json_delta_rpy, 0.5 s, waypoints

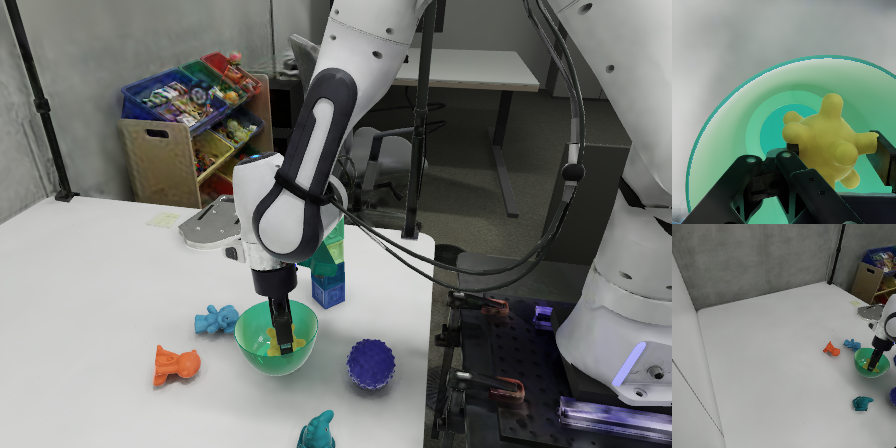R 507 -28 55, -12 14 -98, -38 91 18, 54. Camera 300 554 657, 17 -85 -50, -98 -19 0

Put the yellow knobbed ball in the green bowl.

{"arm": {"position": {"x": 9.2, "y": -1.3, "z": -12.4}, "rotation": {"roll": -0.2, "pitch": 0.1, "yaw": 0.5}, "grip": 0.28}}
